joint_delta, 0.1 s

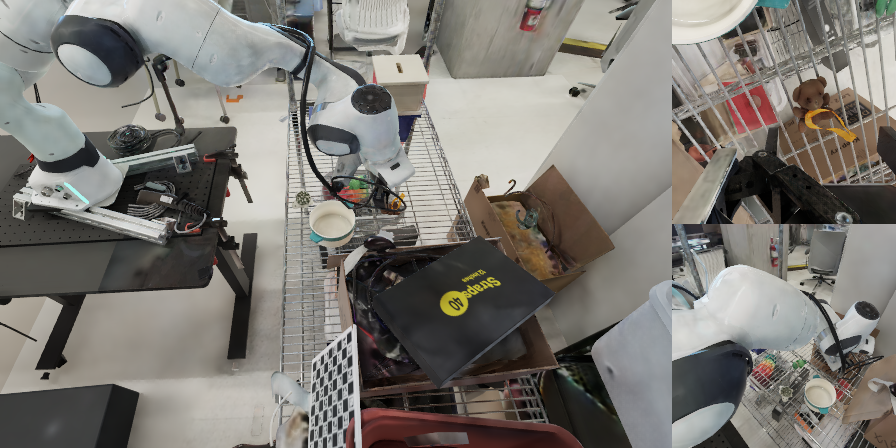R joints -11 59 6 -69 11 140 1, 809 -57 98, 24 19 -95, 27 93 25, 77. Camera 660 -625 754, 1 58 -81, 100 -2 0

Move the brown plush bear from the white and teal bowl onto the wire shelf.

R483361512330512519488511
